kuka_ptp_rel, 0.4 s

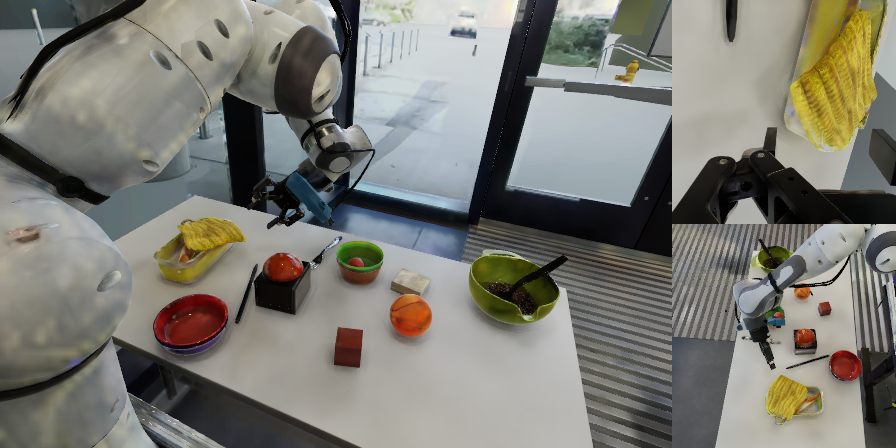R joints -12 53 18 -82 31 108 -44, 607 186 110, -36 68 -64, -29 57 77, 70. Camera -116 -325 599, 80 32 -50, 39 -92 3

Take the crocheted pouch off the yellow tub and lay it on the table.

PTP_REL {A1 0.39, A2 -0.58, A3 1.14, A4 -5.42, A5 0.90, A6 4.95, A7 -1.50}
GRIP(70.0)
